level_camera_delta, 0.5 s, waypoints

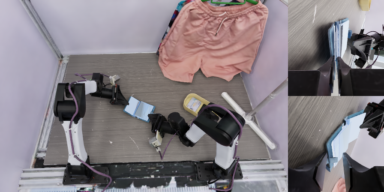R 23 881 363, -84 44 32, -40 -90 18, 31. L -109 871 454, 93 38 2, 38 -91 -14, 5. Camera 904, -1 87 49, 100 1 0

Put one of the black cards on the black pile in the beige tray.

R486497506503498502499 L500500500499501500495
